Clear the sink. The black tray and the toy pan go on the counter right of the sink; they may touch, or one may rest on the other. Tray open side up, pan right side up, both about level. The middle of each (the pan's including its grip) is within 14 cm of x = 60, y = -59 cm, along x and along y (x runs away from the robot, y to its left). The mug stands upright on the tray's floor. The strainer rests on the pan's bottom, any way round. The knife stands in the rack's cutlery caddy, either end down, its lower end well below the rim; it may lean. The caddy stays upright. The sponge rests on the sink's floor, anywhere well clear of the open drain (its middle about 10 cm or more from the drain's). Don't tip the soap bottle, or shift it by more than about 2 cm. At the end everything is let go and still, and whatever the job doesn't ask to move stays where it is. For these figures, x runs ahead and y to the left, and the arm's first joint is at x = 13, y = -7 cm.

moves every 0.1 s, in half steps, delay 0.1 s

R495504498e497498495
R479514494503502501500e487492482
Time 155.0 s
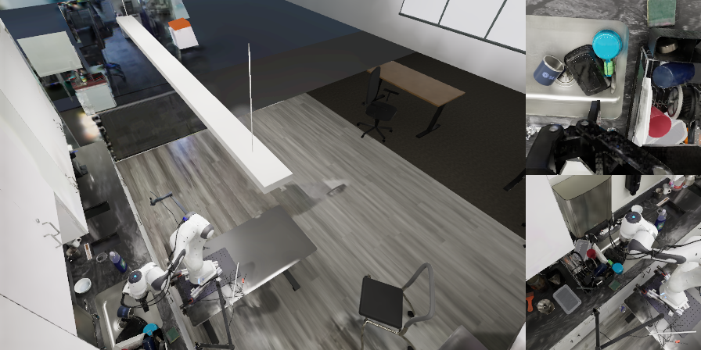C547 R311955399485598492558502419088e392889502

R455532491508502503500e471484463
R423552484512504505500e450476440
R391576477516506506500e427470413
R371598472518506505500e401468393
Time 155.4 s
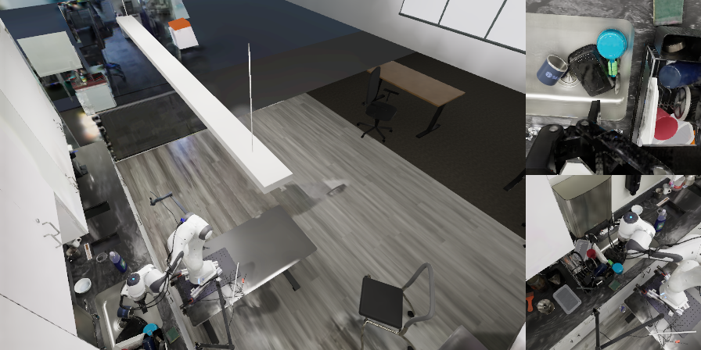C547 R306959399484599495558505418088e388887498

R355620466520504504500e372472380
R346642464521502501500e347482374
R346664462519502497500e324496372
R351684464515500495500e305516379
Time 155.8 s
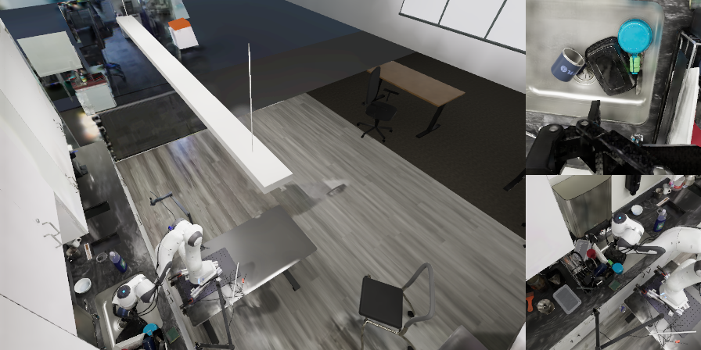C547 R287978397482598505557515419088e373884484

R360702464511498490500e291536391
R373716468505496488500e285558407
R392724470499496485500e283580425
R412726470493496481500e288598450
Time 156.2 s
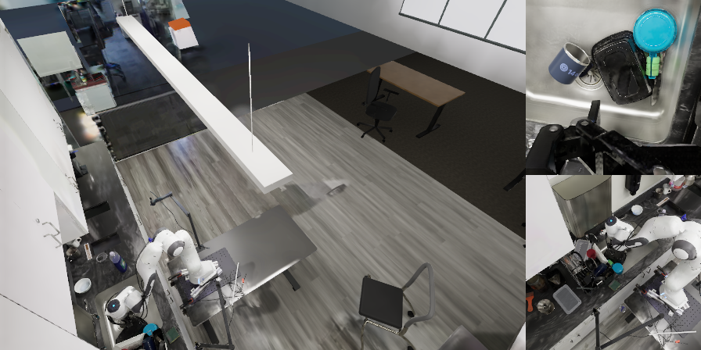C547 R269999395486598511560518422088e347888469

R433720468486498480500e298614469
R454710465481500480500e315624486
R471694463480502481500e334628501
R484672463478502482500e357626512
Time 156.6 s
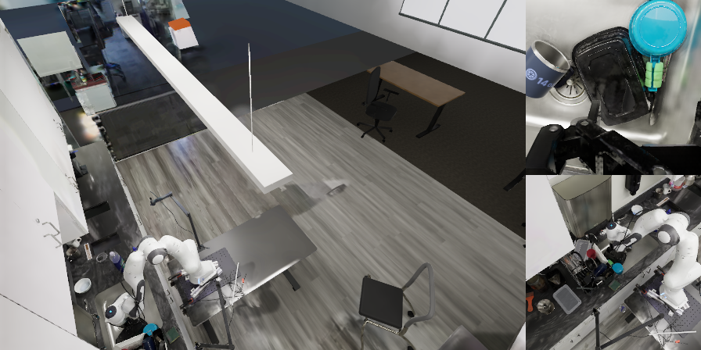C547 R261999394496600506563508423088e319902464

R492644461477504485500e381618520
R496616464478504486500e407604523
R495586467481506489500e431584523
R493554472486506494500e455560517
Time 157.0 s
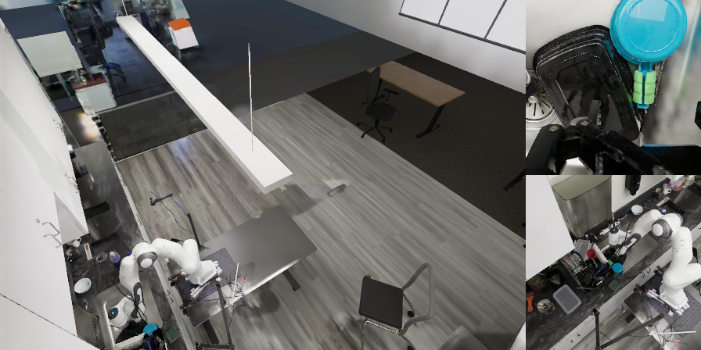C547 R262999391505600497563494423088e302917466

R489524478490504498500e474534510
R488506484495504503500
R488494488
R489492492
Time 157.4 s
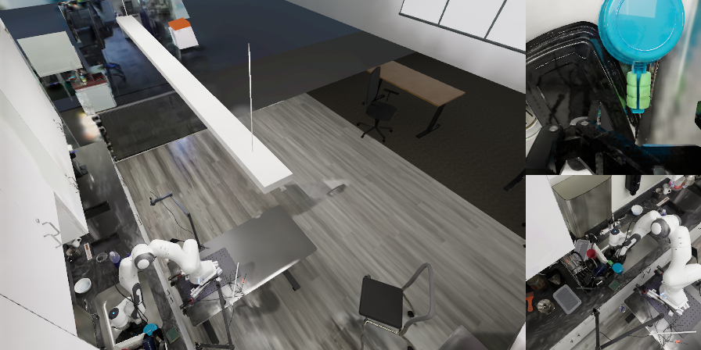C547 R263999389508599492562489422088e298923467

R491494495
R490494498
R493496499
R494496501
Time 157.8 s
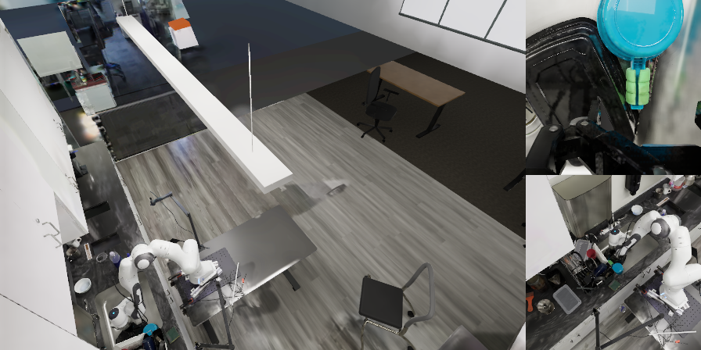C547 R262999388507599492562489422088e298923467

R496498502
hold
hold
hold
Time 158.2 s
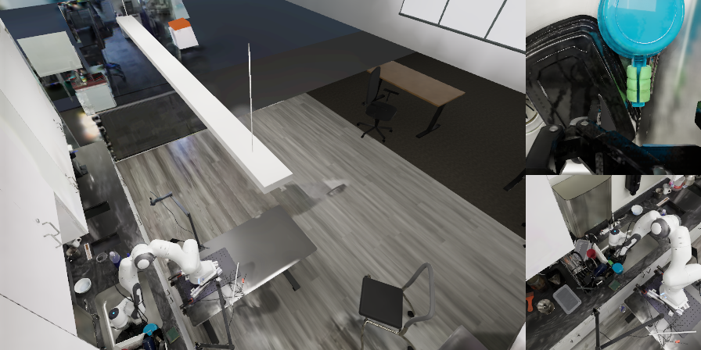C547 R261999388506599492561490422088e298924467

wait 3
R503514496500498500460
R504530494500498500460
R507554488500496500462
R507576483499498498473
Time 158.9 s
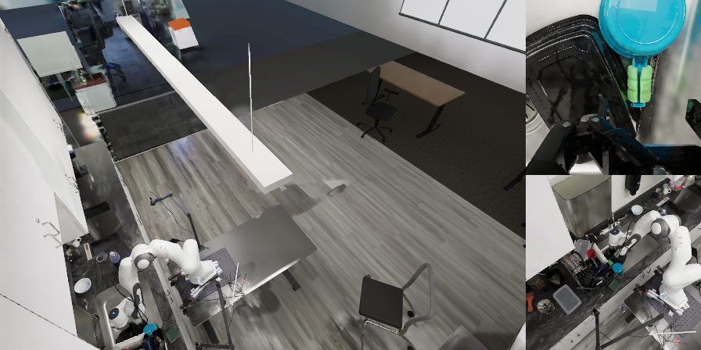C547 R261999388506599492562490422069e297924467

R507592479501498497483
R504596476502498499494
R498576479
R497568479
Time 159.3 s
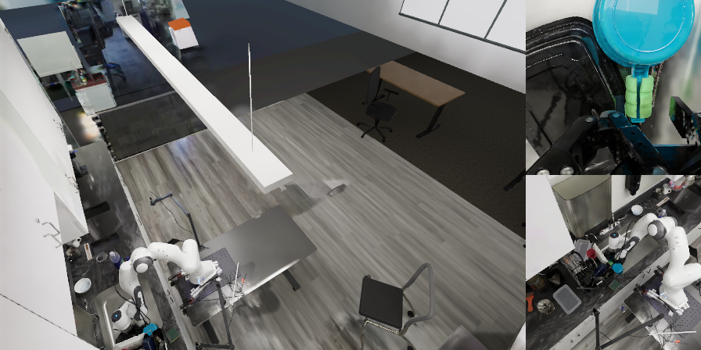C547 R264999387507599492563489423047e295931464

R494560483
R492546488
R493546490
R494544492
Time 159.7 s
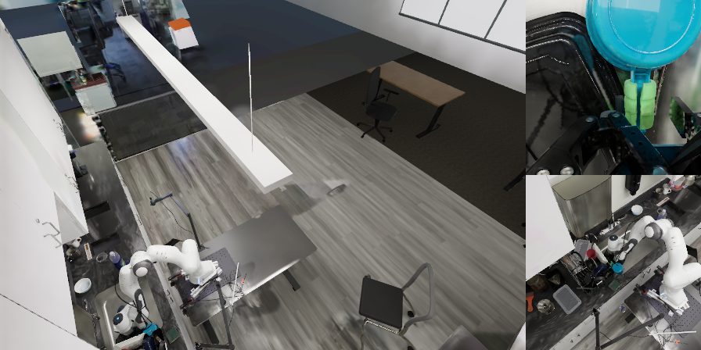C547 R264999385508599492563489423047e293937461

R496544493
R496538493
R496536493
R495534494
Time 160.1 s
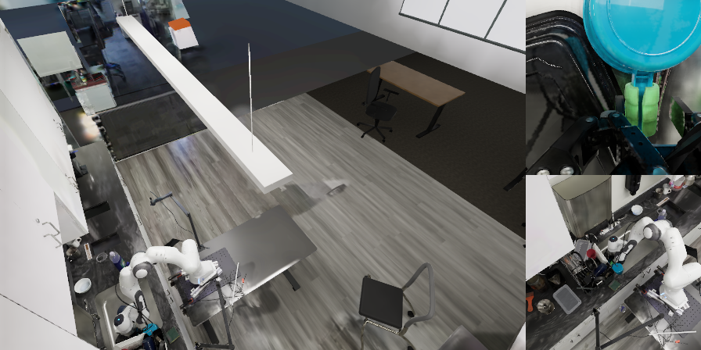C547 R264999385508599492563489423047e293940460

R496534495
R496534495
R496532495
R496526495
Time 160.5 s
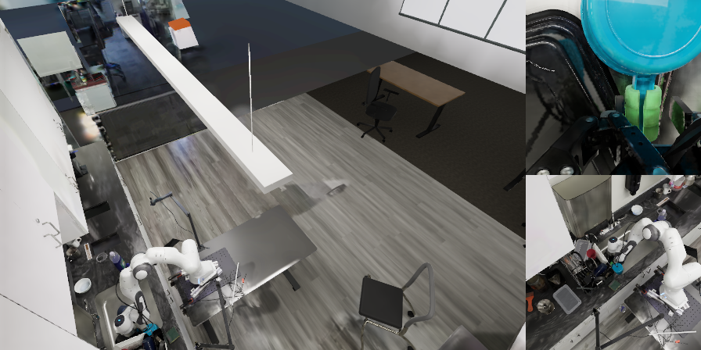C547 R264999384508599492563489423047e292942459

R496522495
R495518498
R495516498
R495514498
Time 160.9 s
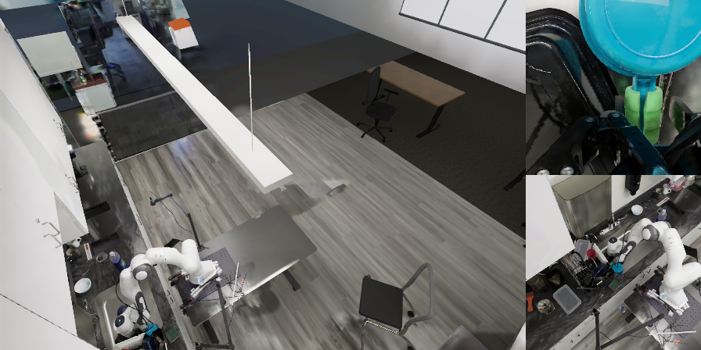C547 R264999384508599492563489423047e292943458

R496514500
R497514499
R499510498
R499506498500500500460
R497502499498500501460
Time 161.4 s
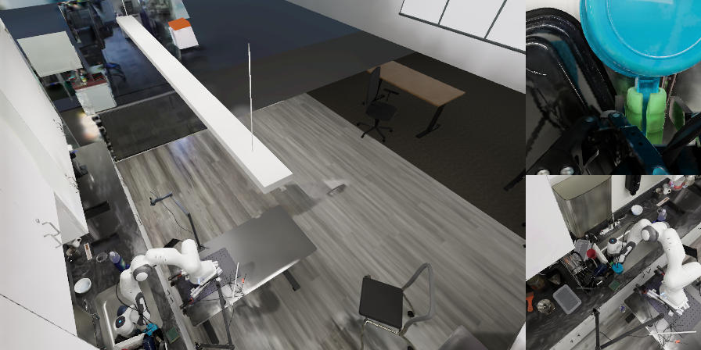C547 R264999384507599493563490423046e292944457

R497498499498500501460
R500498500500500500465
R503498501500500500472
R503498501500500500472
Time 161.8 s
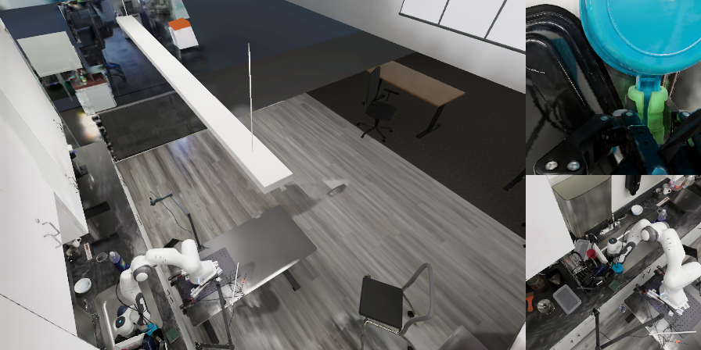C547 R263999384506599492563490423028e292944457

R503498501500500500472
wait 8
R501476502
R501454502
R499420507
R500392513
R495380536
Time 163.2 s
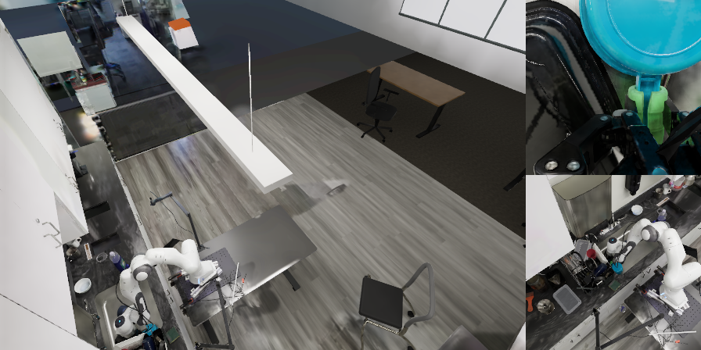C547 R263999382505599491563489423028e293942458

R494378556505500496490
R496388573506500495490
R497396581506498495490
R498404583504496494490
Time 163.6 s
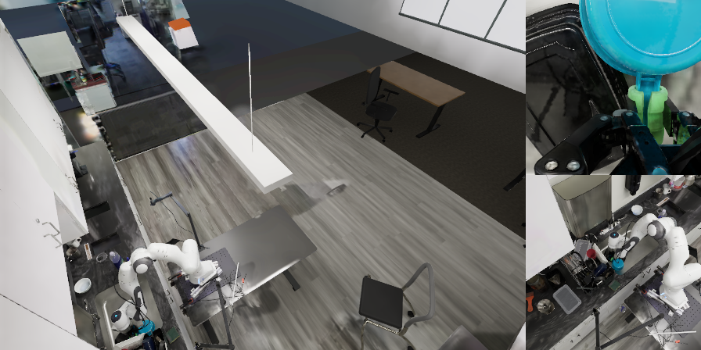C547 R259999387504599490562490422028e295930465

R500408582504494494490
R501412584504492494490
R500414587505490496490
R503420592505486496490
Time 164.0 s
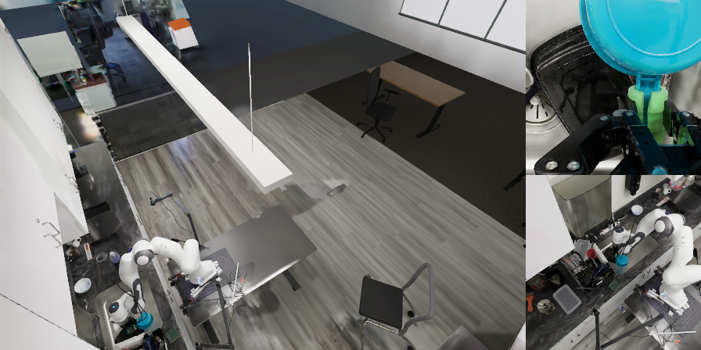C547 R257999397505599490562489423028e298921474

R503424597505482496490
R504432600505478496490
R505438602504476494490
R506448604502472495490
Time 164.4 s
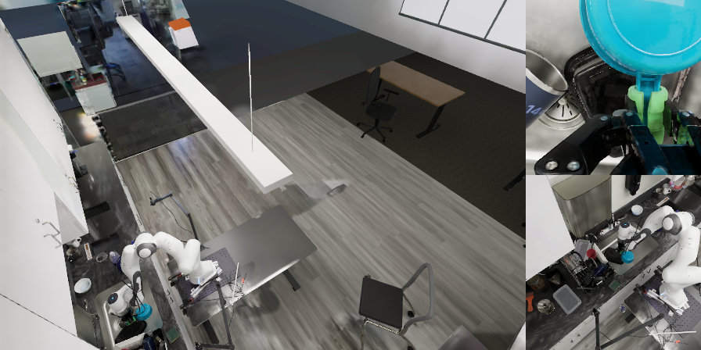C547 R255999409505599491567490427028e302913483

R507454606502468495490
R507462606503466496490
R509464605503464496490
R508466603503464496490
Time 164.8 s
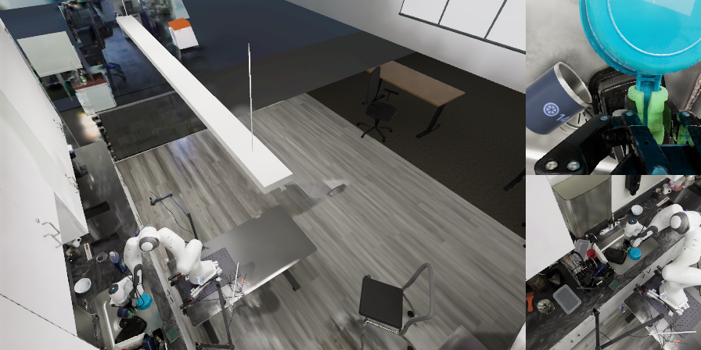C547 R254999424507600493576490436028e306909492

R508466603501464497490
R506466604501464497490
R504466605501464497490
R503464603503462496490
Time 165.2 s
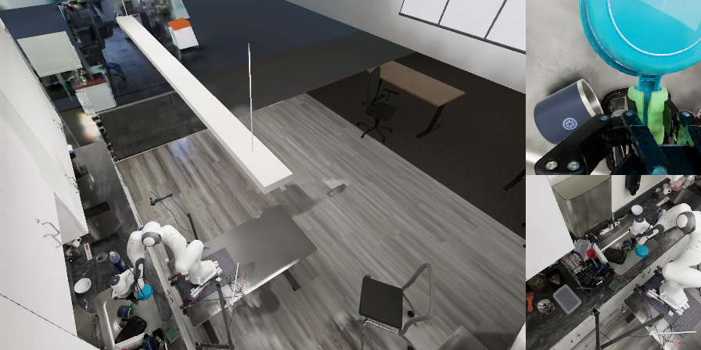C547 R254999439508599494585490449028e311905500

R503464603503462496490
R503464601502462499490
R503464601502464499490
R503466601502464499490
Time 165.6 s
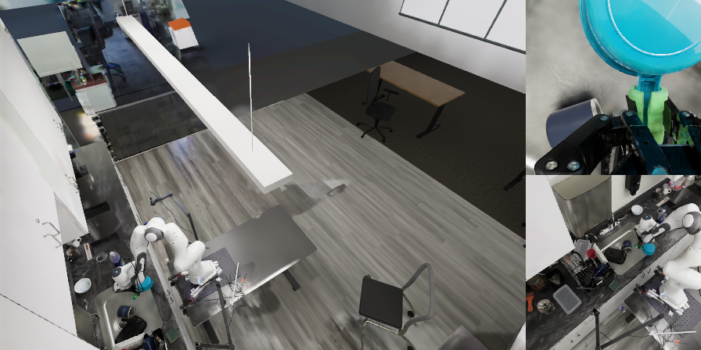C547 R254999454509599495592490463028e316903507

R503466601501462497490
R501466602501462497490
R501466602501462497490
R498466601502462499490
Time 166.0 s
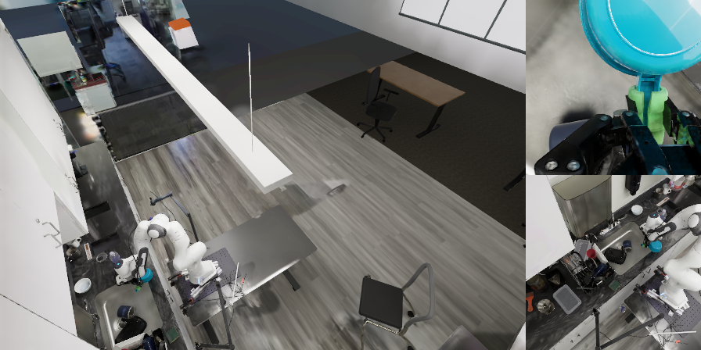C547 R254999469510599497597490478028e321901512

R500466600502462499490
R493470599502466499490
R488472599502468499490
R477480598502474499490
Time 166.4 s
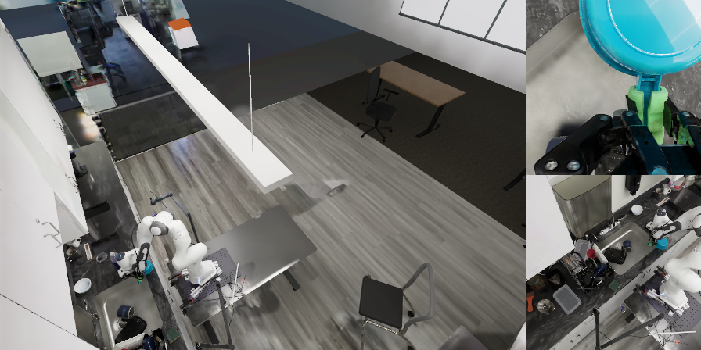C547 R253999483510600498599490493028e326899516

R465484597502476499490
R451490595502482499490
R442496591501486497490
R440518578499490498490
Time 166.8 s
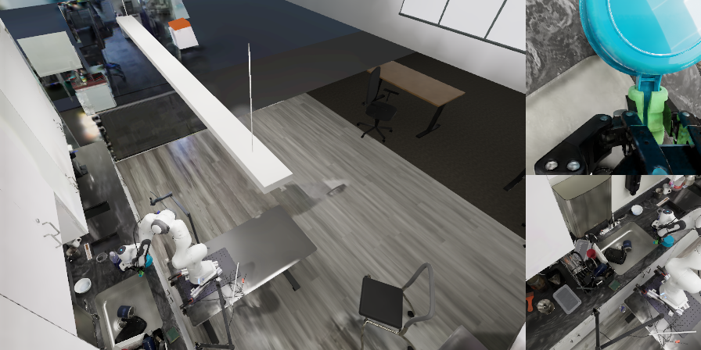C547 R250999497509600501600491501028e328900520

R444534563496492497490
R455538540494492496490
R466544521494492496490
R471542510496492495490
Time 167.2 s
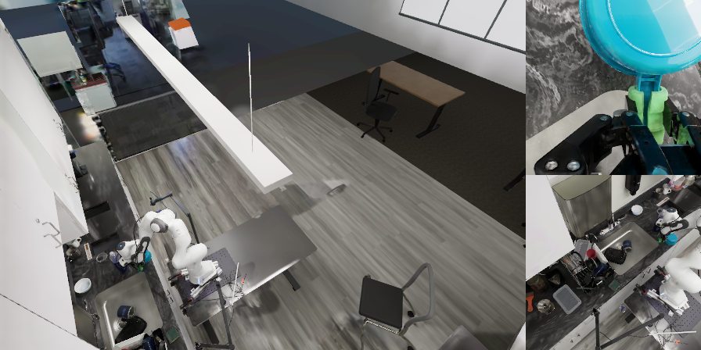C547 R245999507509600502600491501028e325904524

R474540506496494497490
R475534503497494499490
R476528505
R478516504
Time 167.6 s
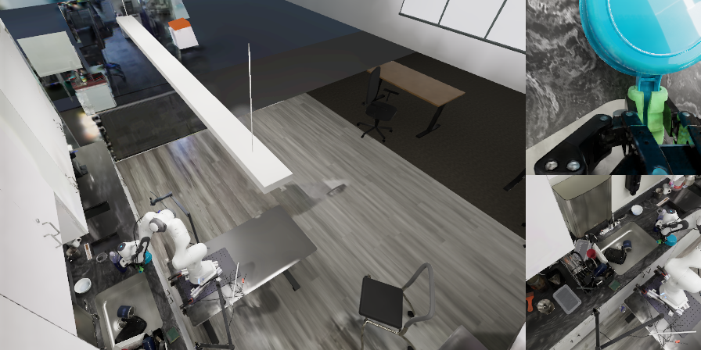C547 R244999508511599501599489503028e322909527

R477514502
R477514502
R477516502
R479518502
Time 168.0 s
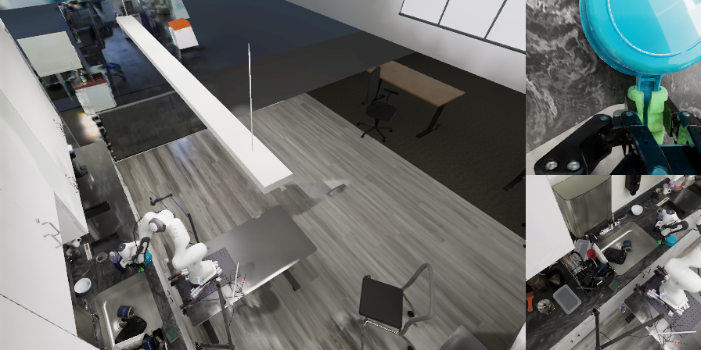C547 R244999508511599501599489504028e320911528

R479516502
R479510502
R479504502
R477500502
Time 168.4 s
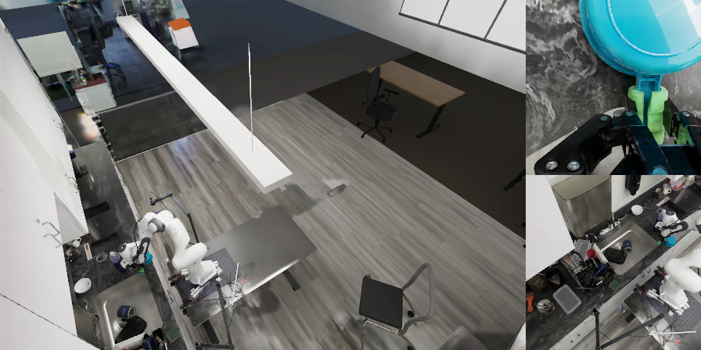C547 R244999508511599501599489505028e319912529

R479500502
R481500503
R489502501
R496502500500500500526
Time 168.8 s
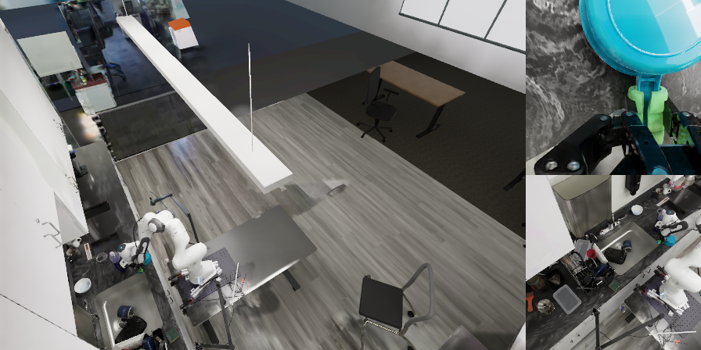C547 R242999508510599500599490504028e318913529

R498502501499500498526
R500500500499500498526
R502500499501500497518
R504500500501498497508
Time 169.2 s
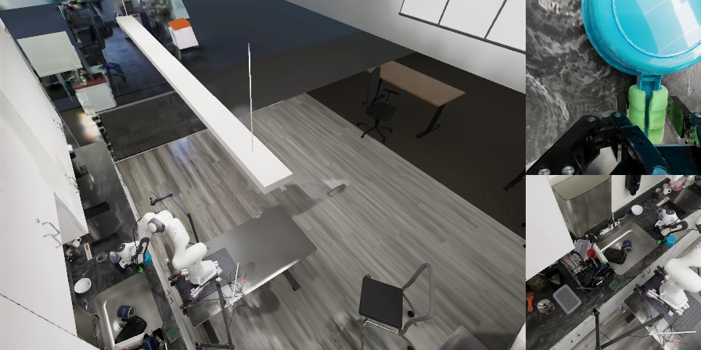C547 R241999508510600500599490504049e318913529

R504500500
R504498500
R505498502
hold
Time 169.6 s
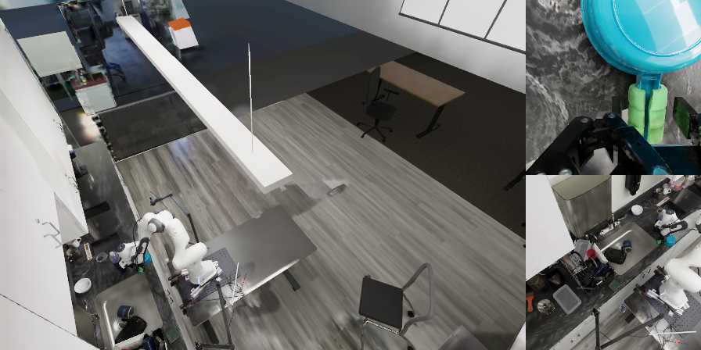C547 R241999508510599500599490504053e318914529

hold
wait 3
R500498500505500506500
R499500503510500511500
R497502504521502521500
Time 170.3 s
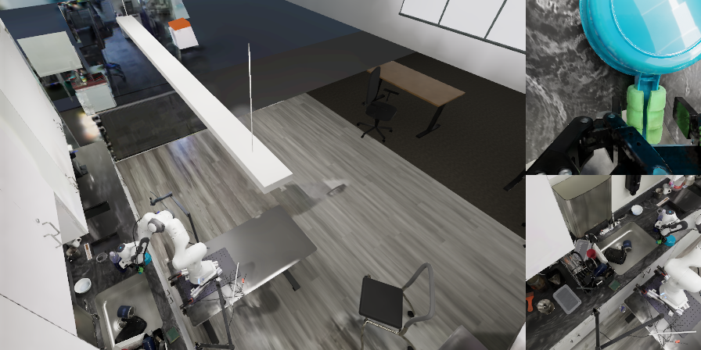C547 R241999508511599501599489505053e317913528

R500502504529504528500
R506498504538506533500
R510490502544506534500
R512482501546506531500
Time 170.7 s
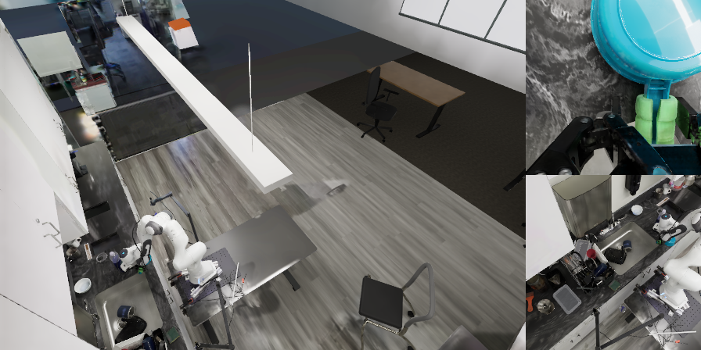C547 R239999510499599516600500505053e315912523

R511478499549508527500
R509476500550508520500
R511478504552510515500
R509480505554510511500
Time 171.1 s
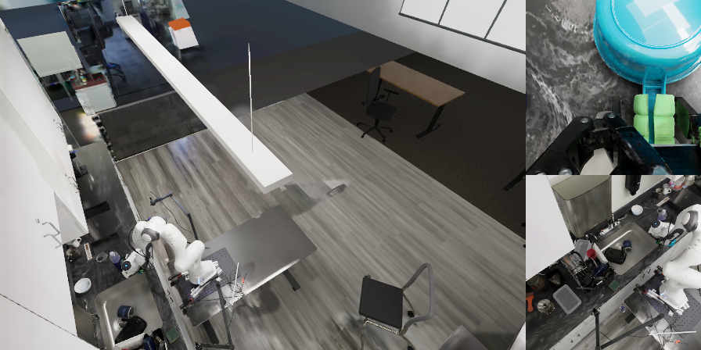C547 R240999510490591540599509506053e310909510

R507482505554510509500
R503486505553508508500
R497496504553508508500
R497506504552508506500
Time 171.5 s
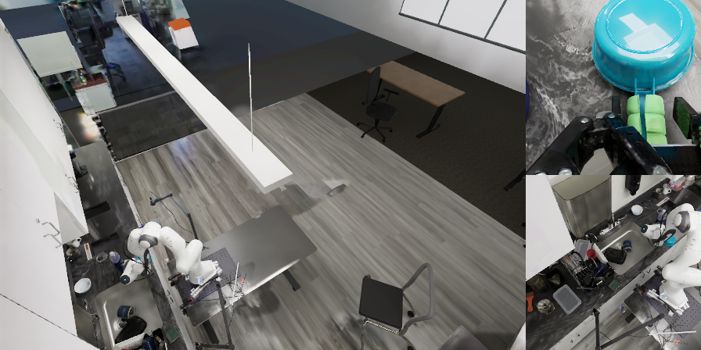C547 R241999511490575565599509505053e306910499

R497514504551508504500
R497520504551506500500
R499522503550506498500
R499524503551506495500
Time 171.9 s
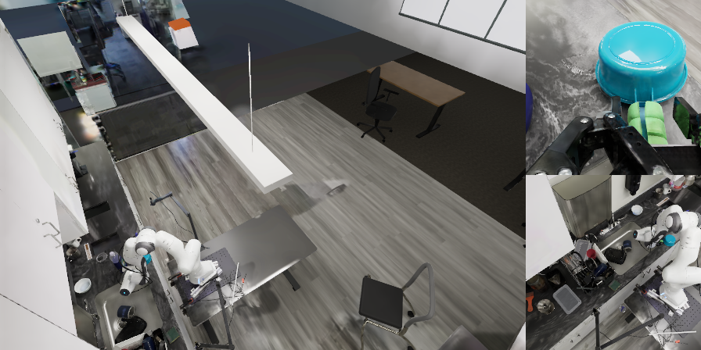C547 R241999511490553584600507507053e299918490

R503524501550508493500
R504526500549508492500
R504526500549508487500
R504524500548506485500
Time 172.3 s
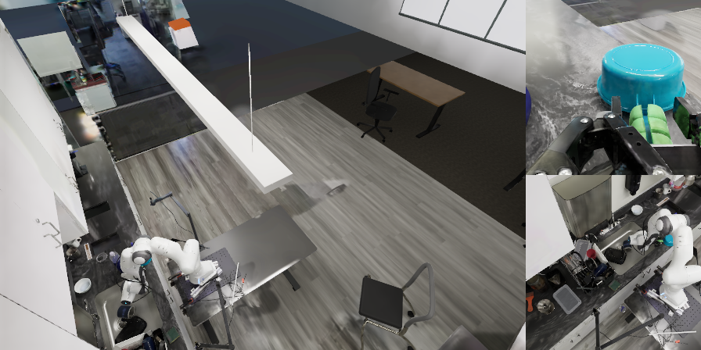C547 R240999512492529595600501508053e292930480

R504524500548506483500
R504524500539506485500
R504522500531506487500
R505520502518506491500
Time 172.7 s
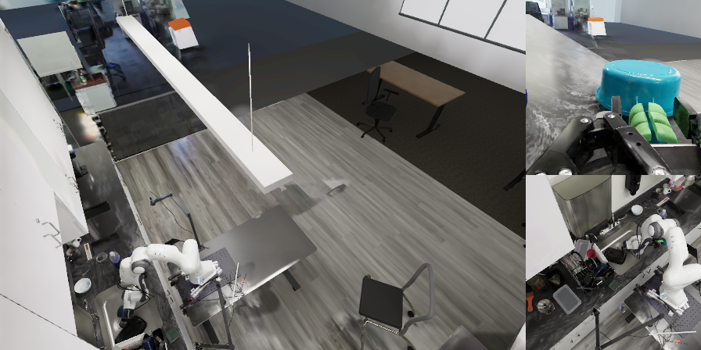C547 R240999511493506600599493507053e288944471

R506516504509506496500
R508512503504506498500
R509510505501506497500
R511510504501506497500
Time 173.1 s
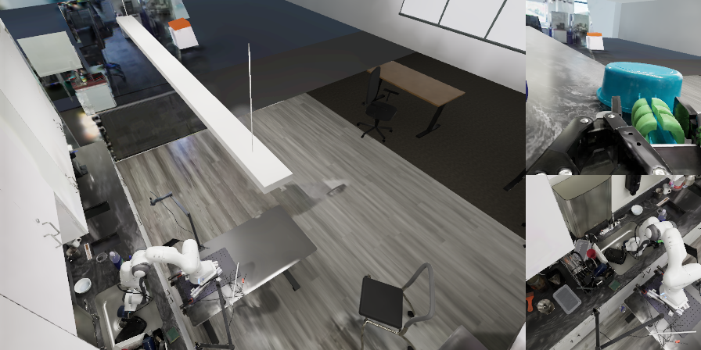C547 R240999511494500600599490506053e287950469

R512512503499506498500
R510510502
R507508501
R503504501500500500460
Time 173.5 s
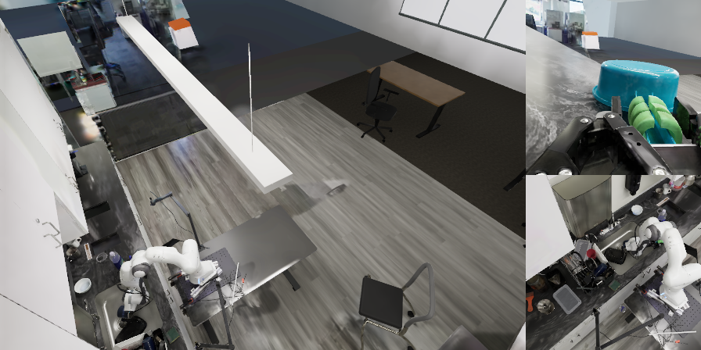C547 R241999512496500600599489504053e287951469

R500502500500500500460
R499500498500500500460
R499498498500500500460
R499498498500500500470
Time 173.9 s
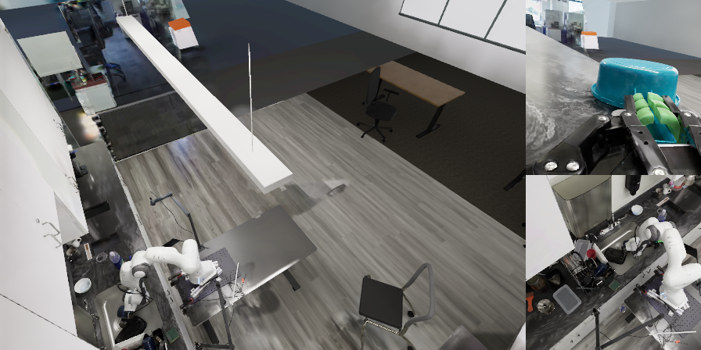C547 R241999512496500600599489504029e287951469

R500498500500500500471
R500498500500500500471
R496482500500504500490
R491466500500506500490
R482436500500512500490
R475410499500516500490
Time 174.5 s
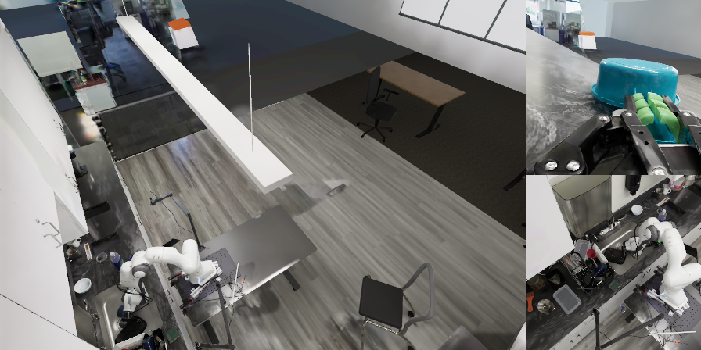C547 R240999511498500600599489502029e287951469

R475406499498516501490
R478412500498516501490
R489438501499510525490
R497464504501506548490
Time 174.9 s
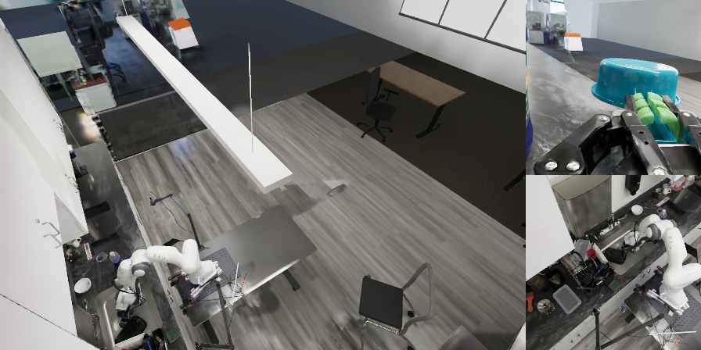C547 R236999511506499600599491494029e288946469

R505482506505502589490
R508490507509500618490
R507492505510500640490
R504494505510498649490
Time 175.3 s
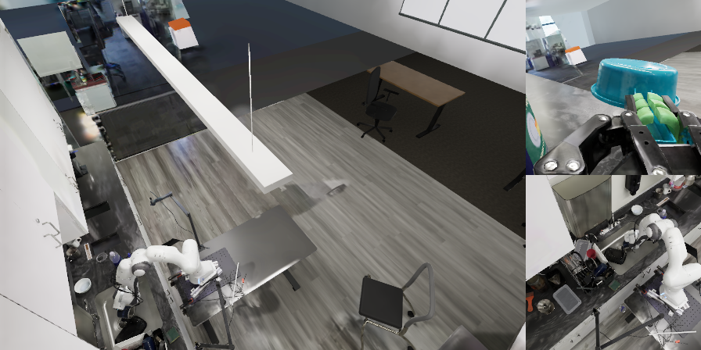C547 R236999511508499600595532492029e289944468

R502494504510496653490
R500494504508496654490
R500494504508496654490
R502494504508498654490
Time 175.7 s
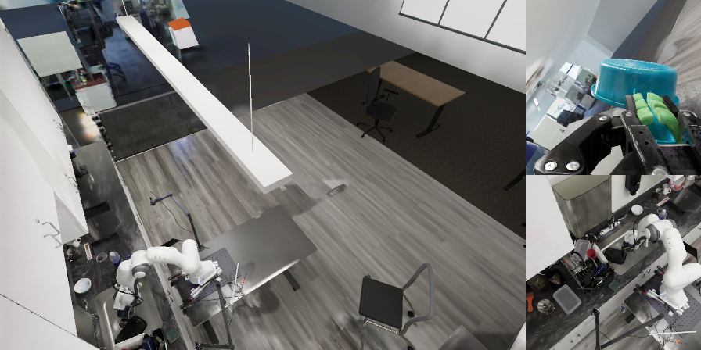C547 R236999511508498600547588498029e289945466

R502492504508498654490
R502494504508498654490
R502494504508496654490
R503494505508496654490
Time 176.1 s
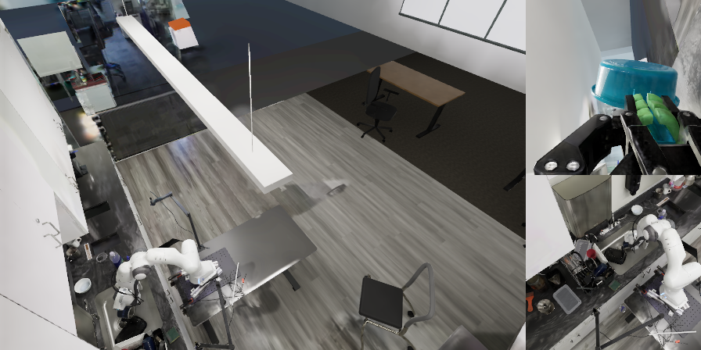C547 R236999511509498600472596504029e290944463

R503494505508496654490
R504494507508496654490
R505494506507496632490
R506494508504498614490
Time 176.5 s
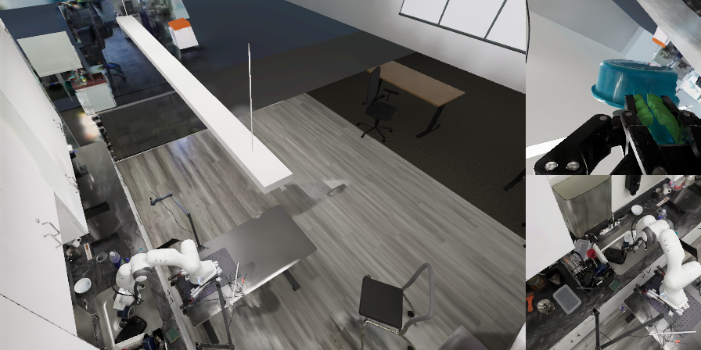C547 R236999510508498600413549508029e291944460

R508494507502498572490
R508494507498498541490
R503516510496498520490
R499532512496498511490
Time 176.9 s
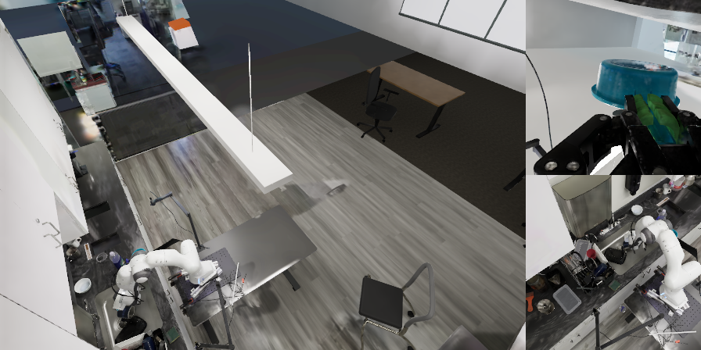C547 R235999510508498600401514508029e292944458

R500534513496498506490
R497542512
R496546511
R494544510
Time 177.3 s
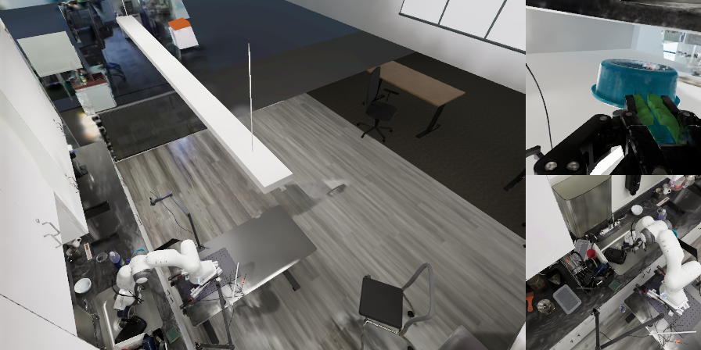C547 R235999511508499600401512508029e291946458

R494542510e497534488
R494536510e500530487
R495532507
R497528504
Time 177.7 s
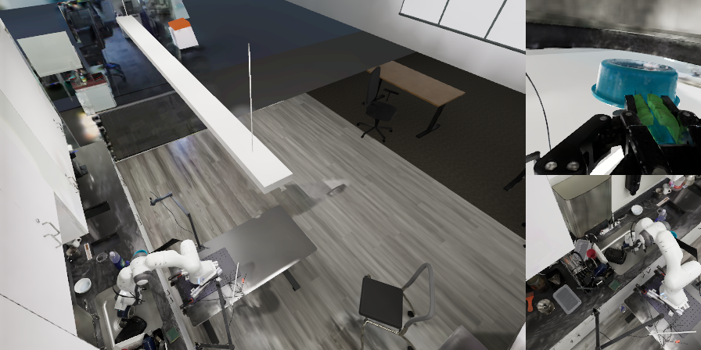C547 R235999512508499600401512508029e291950457

R497528504
R498526505
R499522507
R499516507
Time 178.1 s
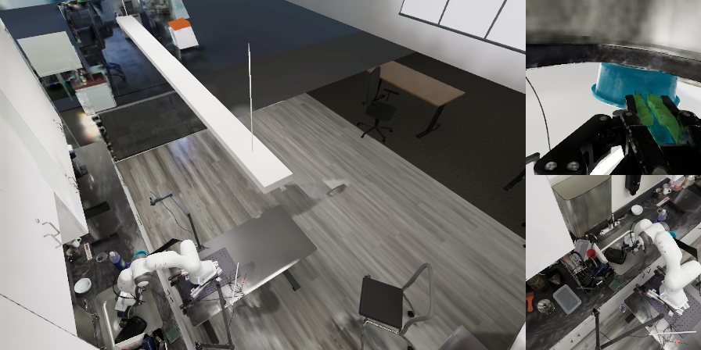C547 R234999511507499600401512508029e291953456

R499514507
R501510506
R501508506
R503506505
